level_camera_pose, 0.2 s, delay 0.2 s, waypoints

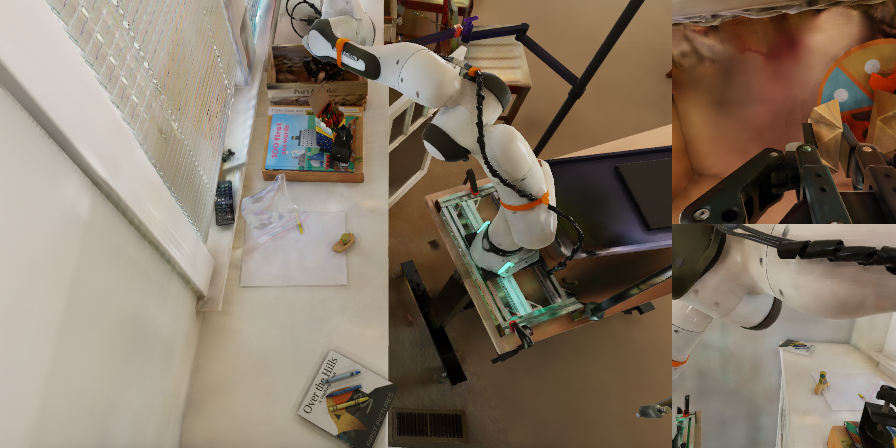R -59 1036 1046, -22 97 1, 97 22 -7, 21. Camera 1080, 0 89 46, 100 0 0
R485759512478597501597522493021

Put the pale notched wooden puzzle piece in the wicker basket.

R485759513476597502597524494000
